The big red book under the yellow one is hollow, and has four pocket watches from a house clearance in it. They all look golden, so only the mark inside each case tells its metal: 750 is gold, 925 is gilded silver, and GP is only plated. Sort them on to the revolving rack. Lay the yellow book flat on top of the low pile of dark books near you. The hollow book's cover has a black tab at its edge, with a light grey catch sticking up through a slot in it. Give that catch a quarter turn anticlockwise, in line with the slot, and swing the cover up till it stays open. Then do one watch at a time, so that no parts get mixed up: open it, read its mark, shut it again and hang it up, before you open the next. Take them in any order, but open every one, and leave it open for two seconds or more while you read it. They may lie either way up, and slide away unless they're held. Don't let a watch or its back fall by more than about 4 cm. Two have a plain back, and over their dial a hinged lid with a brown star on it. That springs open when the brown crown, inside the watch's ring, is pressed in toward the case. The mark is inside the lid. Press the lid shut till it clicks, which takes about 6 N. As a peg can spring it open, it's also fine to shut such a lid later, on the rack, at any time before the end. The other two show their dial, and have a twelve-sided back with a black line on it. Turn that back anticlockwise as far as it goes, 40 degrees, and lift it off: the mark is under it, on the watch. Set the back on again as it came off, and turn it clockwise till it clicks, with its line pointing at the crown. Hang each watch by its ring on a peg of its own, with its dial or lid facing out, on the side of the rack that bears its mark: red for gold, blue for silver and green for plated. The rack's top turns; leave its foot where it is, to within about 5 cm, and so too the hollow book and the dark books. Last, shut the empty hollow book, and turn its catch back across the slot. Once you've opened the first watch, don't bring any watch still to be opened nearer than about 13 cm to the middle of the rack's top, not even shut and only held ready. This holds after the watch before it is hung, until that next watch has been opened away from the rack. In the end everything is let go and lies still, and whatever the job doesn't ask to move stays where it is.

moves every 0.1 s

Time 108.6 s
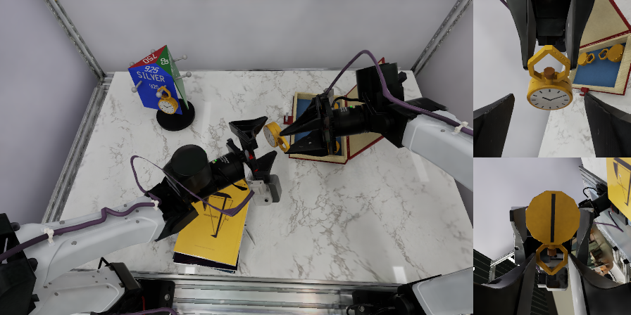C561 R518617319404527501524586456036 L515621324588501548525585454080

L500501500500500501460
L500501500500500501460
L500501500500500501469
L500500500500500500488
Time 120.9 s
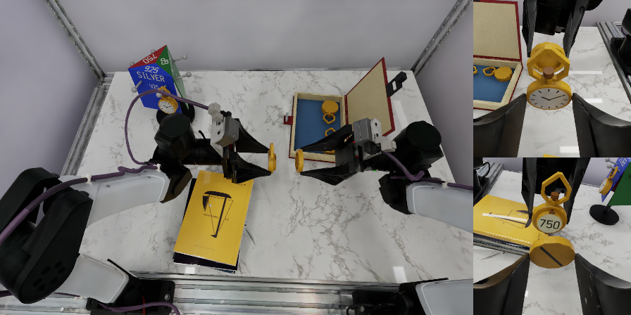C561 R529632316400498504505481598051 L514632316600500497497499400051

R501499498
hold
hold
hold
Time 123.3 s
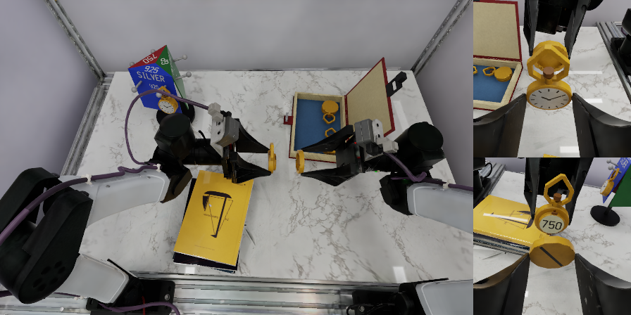C561 R530632315400497504504481598051 L514632316600500497497499400051

hold
R490499505499502500490
R483497508
R478496511500503500490
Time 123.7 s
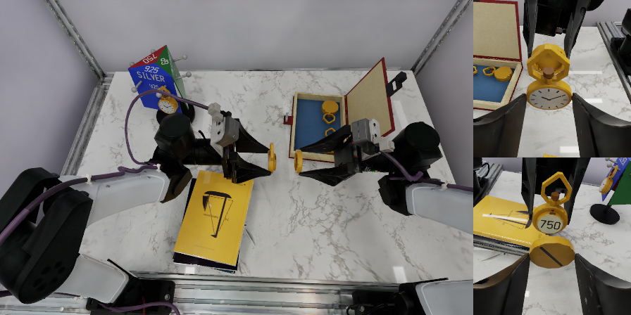C561 R528632316400498505505482598051 L514632316600500497497499400051

R477495509
R480494510501502500490
R483495508
R486496508
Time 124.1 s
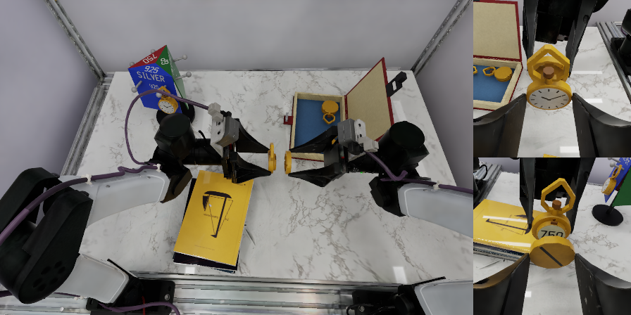C561 R523633316400499506506484598051 L514632316600500497497499400051

R487495506
R488494505
R488494504502499501490
R489494503
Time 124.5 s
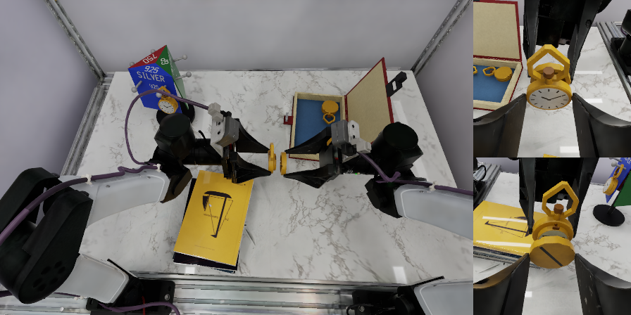C561 R520633315400499507507484599051 L514632316600500497497499400051

R490494503502498501490
R492493504502498501490
R493493504503498501490
R494493505503499501490
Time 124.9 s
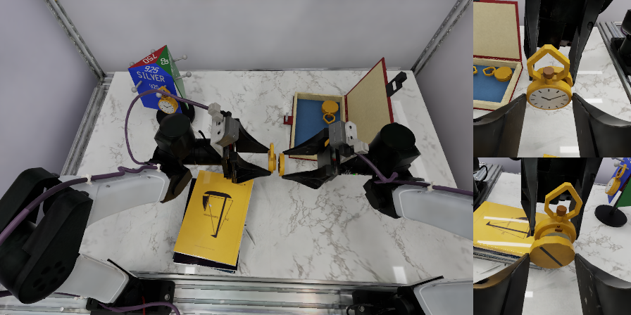C561 R520634315400499506506485599051 L514632316600500497497499400051

R494492505503499501490
R494492505503499501490
R494493505503499501490
R495493505
R497496503
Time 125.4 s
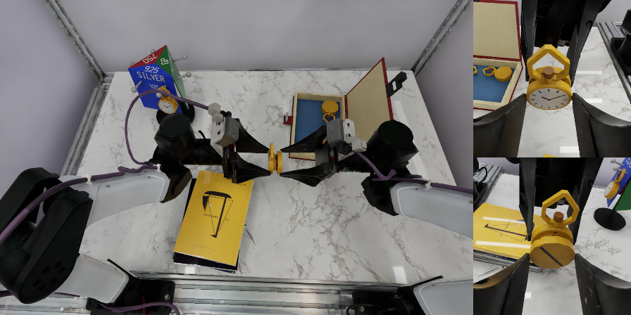C561 R518632316400498505505483598051 L514632316600500497497499400051

R499497502
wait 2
R499499500
R498499500
R497499500
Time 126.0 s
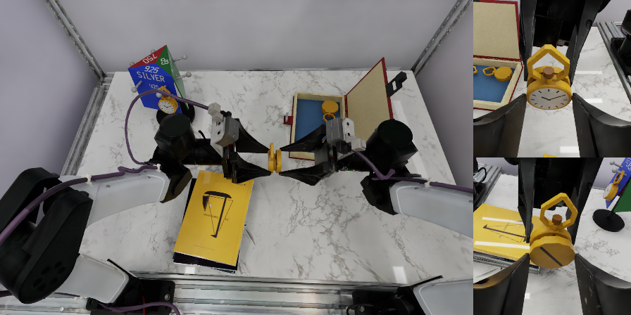C561 R518632316400498505505482598051 L514632316600500497497499400051

R497499501
R497500501
R496499501
R496499501
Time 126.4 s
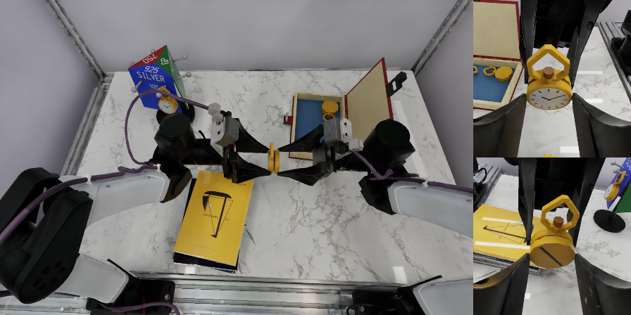C561 R517632316400498505505483598051 L514632316600500497497499400051

R497499501
R498499501
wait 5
R502499503490500500490
R504499504480500500490
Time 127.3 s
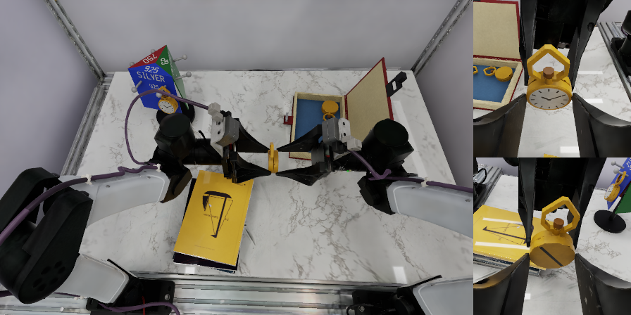C561 R516632316400498505505485599051 L514632317600500497497499400051

R504499504473500501490
R504499501469499501490
R504499500469499501490
R503499500469499501490
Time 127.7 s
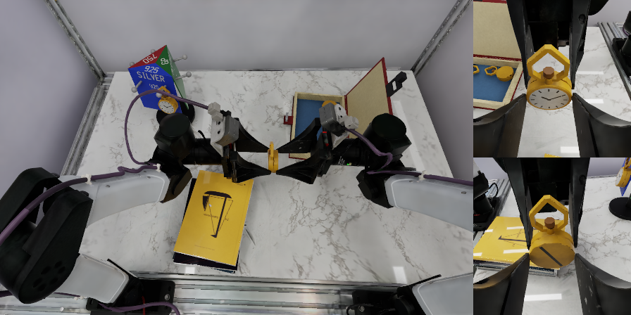C561 R516632317400499505505507600051 L514632317600500498498499400051

R503499500469499500490
R503500500468500500490
R504500500468500500490
R504501500468500500490
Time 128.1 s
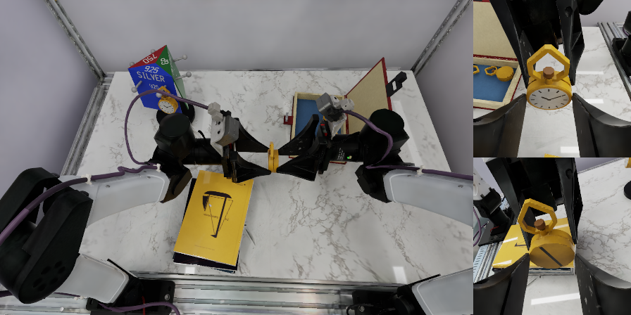C561 R516632317400499505505531595051 L514632317600500498498499400051

R504501501467500500490
R504501500467499500490
R501501500476500500490
R499502499486500500490
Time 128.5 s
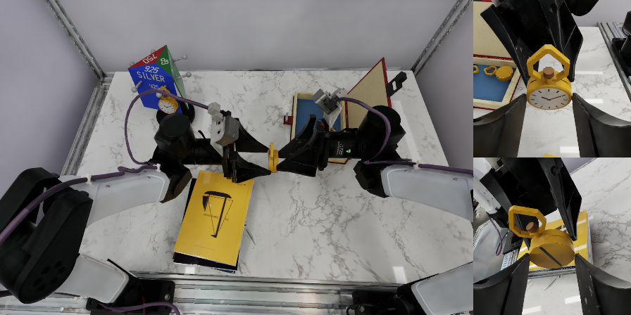C561 R516632318400500505504554584051 L514632317600500498498498400051

R499501499492501500490
R500501500493501500490
R500501500493501500490
R500501500493501500490
R500501500493501500490 L500500499501500500522
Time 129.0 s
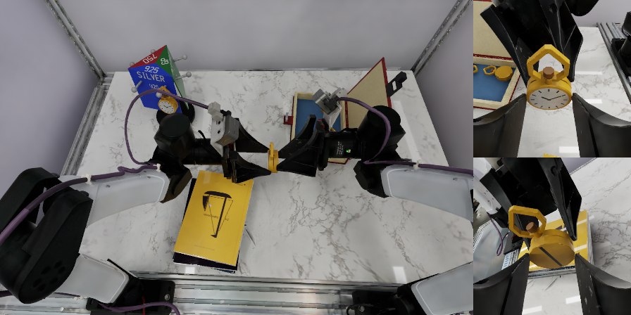C561 R516632318400500505504555583051 L514632317600500498498498400052

R500501500493501500490 L499500500501500500522
R500501500494501500490 L499500500501500500519
hold
R502500498 L499500502
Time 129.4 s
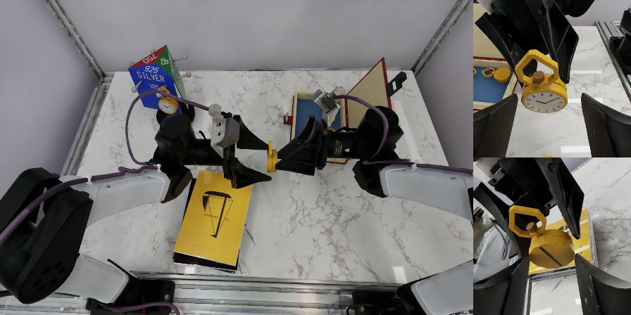C561 R516633318400500507506561579051 L515632316600500496496500400072

R502500498 L499500502
R502500498 L499500502
R502500498 L499500502
R501500499 L499500502
L485500497498499501500
L471501491497501501500
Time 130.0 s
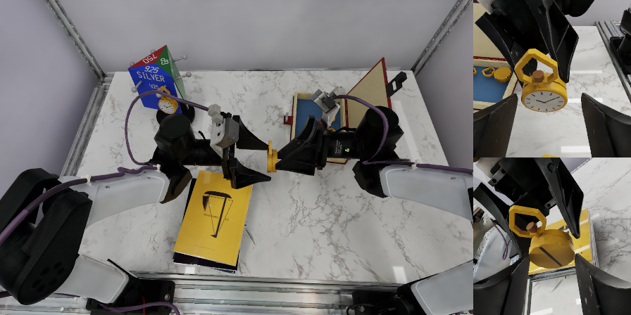C561 R516633318400500507506561579051 L513632316600500497497500400072

L459498497495497503500
L455495504494495505500
L453488523493487510500
L450483537492479513500
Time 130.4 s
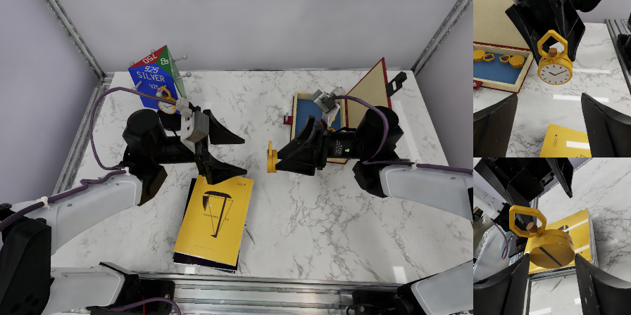C561 R516633318400500507506560580051 L501629318600502505505499400072

L446477543489475516500
L443475542487472517500
L441485537482472519500
L440495533478472519500
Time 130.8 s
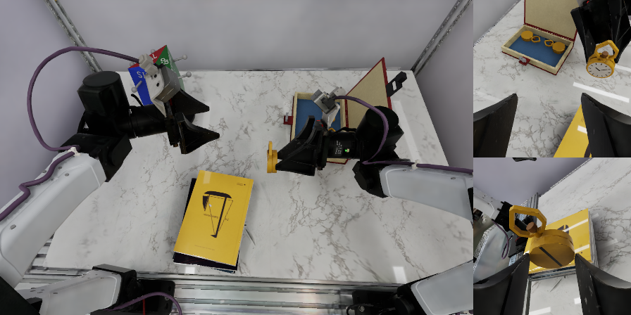C561 R516633318400500506505560580051 L482615334592517535536498407072

L439501531476472519500
L438503530476471518500
L436507531476471518488
L435508531477471517488
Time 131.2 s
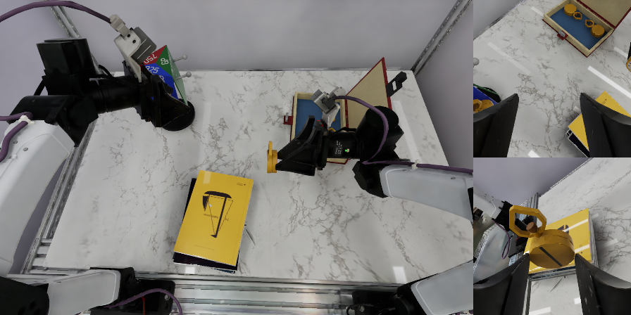C561 R516633318400500506505560580051 L467610344577534553559493419070

L433509531478471516474
L433511531479471515482
L432513531480471515470
L432514532481470515481
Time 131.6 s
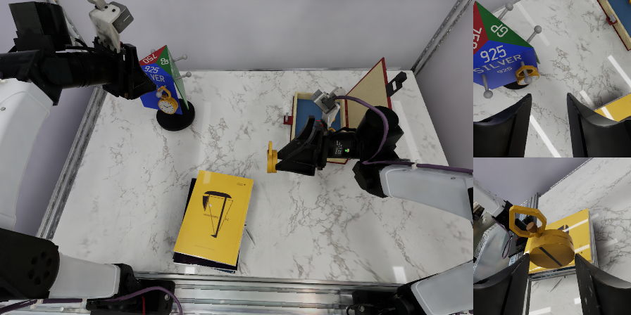C561 R516633318400500506505560580051 L448610356553553566580493441039

L431514532482470515470
L431513532482469515482
L444519532485475511479
L458524532488481507491
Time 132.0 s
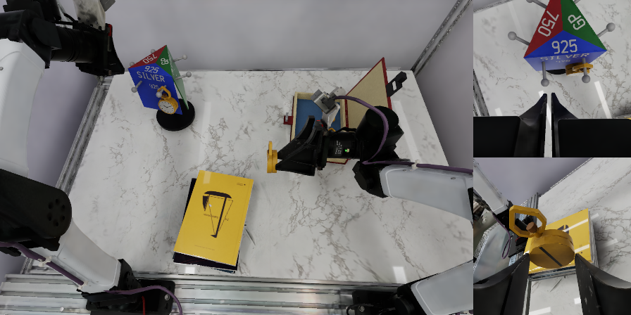C561 R516633318400500506505560580051 L427612370524568569594501467002

L477536529492488503500
L488541531495493501500
L494529523499496500500
L497518518
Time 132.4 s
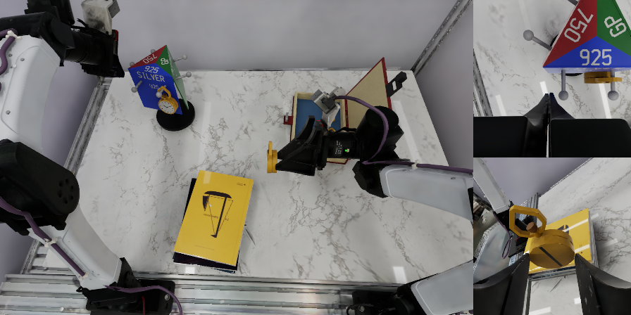C561 R516633318400500506505560580051 L423621376517573566596502473000

L499511512
L500506510
L500507508
L500508507
